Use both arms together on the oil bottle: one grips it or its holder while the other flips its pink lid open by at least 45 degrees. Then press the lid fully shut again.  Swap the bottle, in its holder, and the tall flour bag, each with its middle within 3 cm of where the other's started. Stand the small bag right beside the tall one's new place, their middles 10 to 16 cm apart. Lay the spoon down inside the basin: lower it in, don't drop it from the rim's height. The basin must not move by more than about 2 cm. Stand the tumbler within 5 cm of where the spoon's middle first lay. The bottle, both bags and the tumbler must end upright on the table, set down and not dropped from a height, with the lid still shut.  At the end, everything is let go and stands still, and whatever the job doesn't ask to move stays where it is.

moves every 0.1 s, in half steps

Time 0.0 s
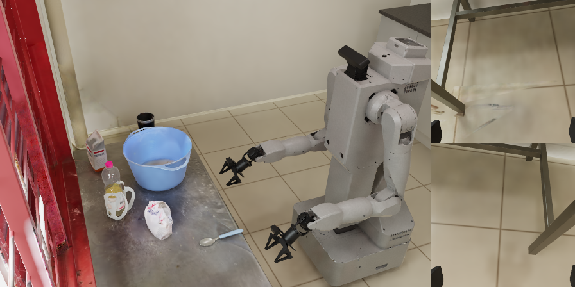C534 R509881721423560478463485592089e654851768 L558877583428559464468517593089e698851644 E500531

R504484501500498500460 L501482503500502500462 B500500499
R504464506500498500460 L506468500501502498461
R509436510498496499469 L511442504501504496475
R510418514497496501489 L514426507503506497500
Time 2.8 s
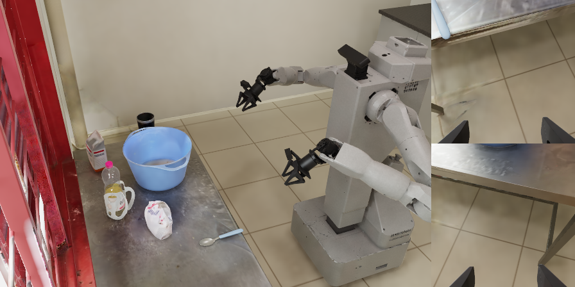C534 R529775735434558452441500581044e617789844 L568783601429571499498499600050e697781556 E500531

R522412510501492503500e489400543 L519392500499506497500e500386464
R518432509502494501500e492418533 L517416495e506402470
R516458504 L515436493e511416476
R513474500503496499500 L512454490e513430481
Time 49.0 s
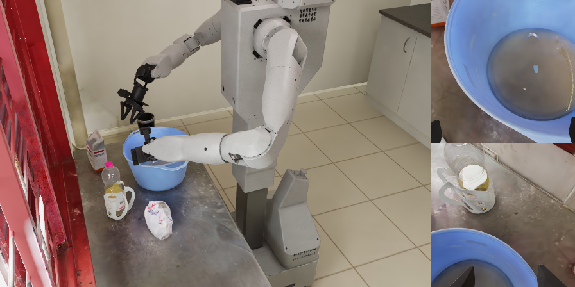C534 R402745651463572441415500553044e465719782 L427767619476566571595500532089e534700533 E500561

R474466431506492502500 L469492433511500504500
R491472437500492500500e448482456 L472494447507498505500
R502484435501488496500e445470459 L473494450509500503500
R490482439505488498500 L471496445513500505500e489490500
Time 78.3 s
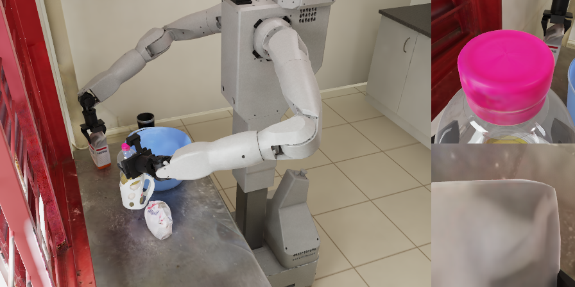C534 R358794683511598484413502450059e433699750 L418732564430534563567500574064e561683521 E500561

R487476495
R496490499
hold
hold
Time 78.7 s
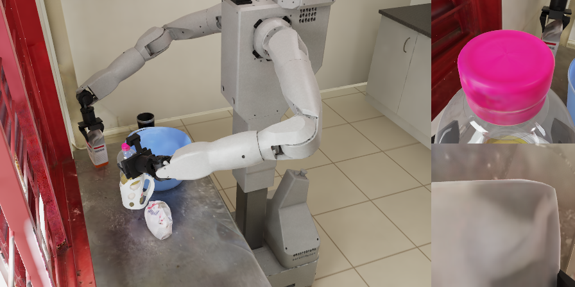C534 R356791683510598483413501451059e432697751 L418732564430534563567500574064e561683521 E500561

hold
R503480497
R503460492
R507454475
R504454459
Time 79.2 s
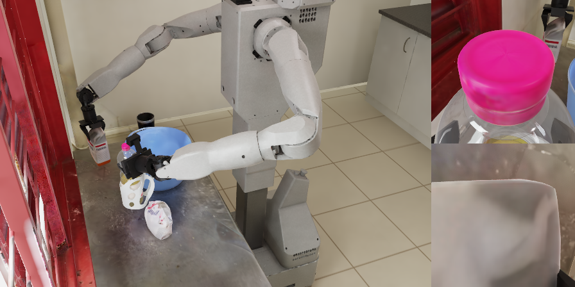C534 R358787681512598484413503450059e432696752 L418732564430534563567500574064e561683521 E500561

R513464439
R525472426
R524482434
R526484428
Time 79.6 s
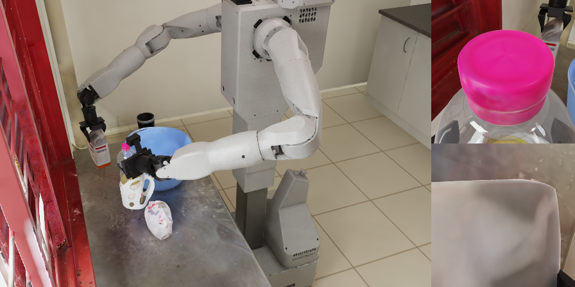C534 R362784671511598483413502451059e431695749 L418732564430534563567500574064e561683521 E500561

R526482427
R526480422
R517482442
R520484439e501508475
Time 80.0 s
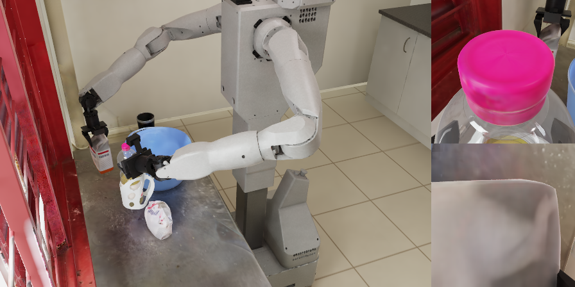C534 R367782659512598483413502450059e431696745 L418732564430534563567500574064e561683521 E500561

R522484433e501512468
R530488424
R529496442
R533498438
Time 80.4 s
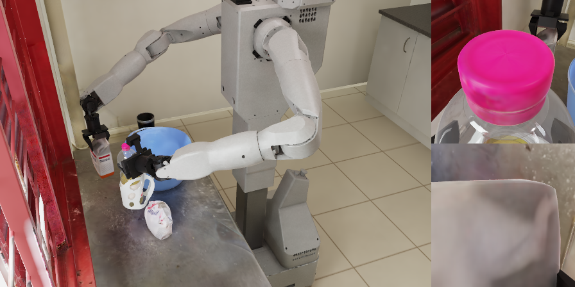C534 R371781649511598483413501451059e430698739 L418732564430534563567500574064e561683521 E500561

R530498434
R531498426
R525496443
R529498438
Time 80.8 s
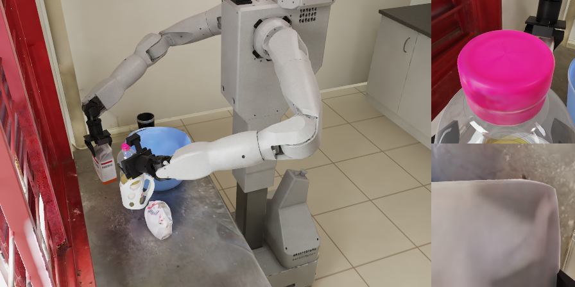C534 R376781638511598483413501451059e430700733 L418732564430534563567500574064e561683521 E500561

R530504434
R533508427
R527504442
R531504437
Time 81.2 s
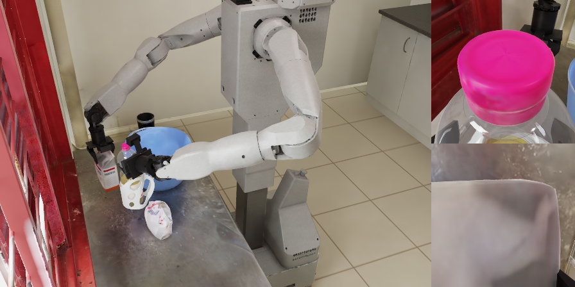C534 R380783628511598483413501450059e431701725 L418732564430534563567500574064e561683521 E500561

R530506434
R532510429
R529506444
R534506440
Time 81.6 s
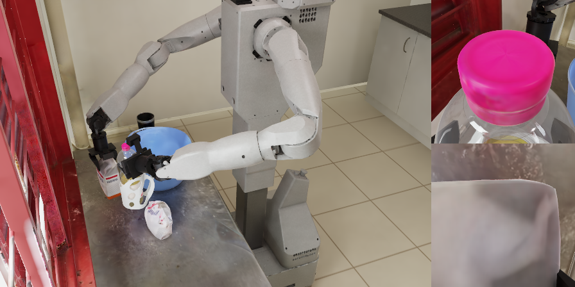C534 R385784618511598483413501451059e432703717 L418732564430534563567500574064e561683521 E500561

R532510435
R529512432e521518442
R538514424e523520436
R546514421
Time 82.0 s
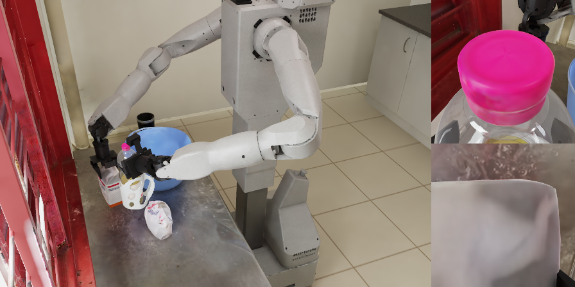C534 R388787607510598483413501451058e435706707 L418732564430534563567500574064e561683521 E500561

R536508443
R526516458
R515522469
R507524479
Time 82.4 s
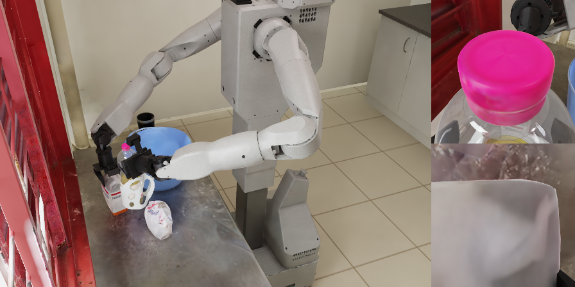C534 R392791600510598483413501451058e438708700 L418732564430534563567500574064e561683521 E500561

R509524486
R514520486
R514514486
R511512487
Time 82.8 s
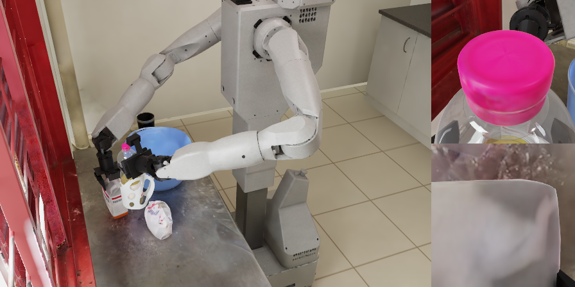C534 R392795600511598483413501451058e440709698 L418732564430534563567500574064e561683521 E500561

R509512488
R508510490
R510512491
R510512489
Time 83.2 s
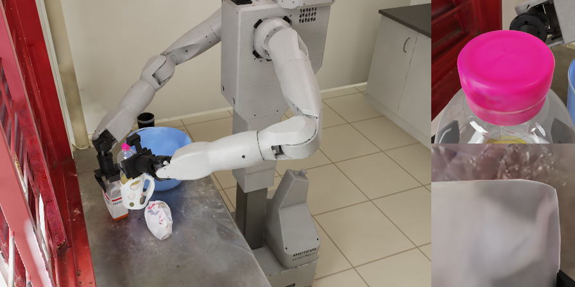C534 R392797600511598483413501451058e441710696 L418732564430534563567500574064e561683521 E500561

R510512489
R510510489
R512508491
R512508491
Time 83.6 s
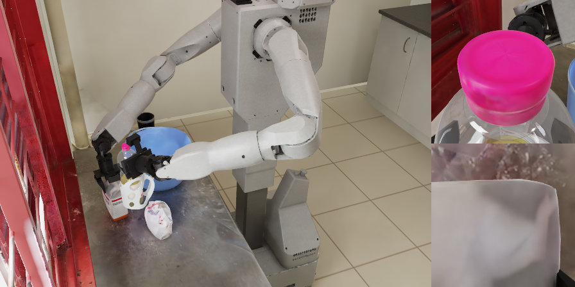C534 R392798600511598483413502451058e441710695 L418732564430534563567500574064e561683521 E500561

R511508493
R511508493
R511508493
R511508493
R510506495
R507504498
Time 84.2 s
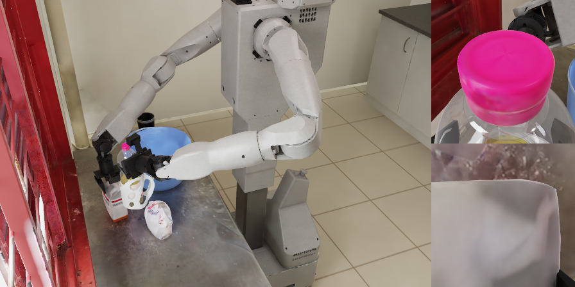C534 R392798598510598483413500451058e441710695 L418732564430534563567500574064e560683521 E500561

R506502502
R506500502
R504500501
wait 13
R502498501500502500522
R502496501500502500522
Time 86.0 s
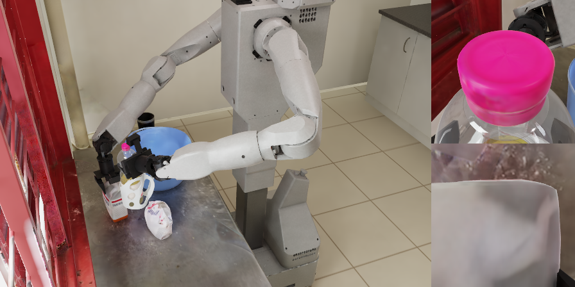C534 R393798598510598482413500451067e441710695 L418732564430534563567500574064e560683521 E500561

R502498501500500500520
R489496507
R485494507
R487494506
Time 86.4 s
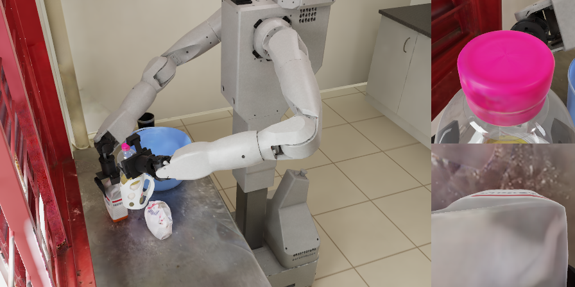C534 R394798597511598482413501451078e442711695 L418732564430534563567500574064e560683521 E500561

R492496505
R492474504
R496450501
R493428502
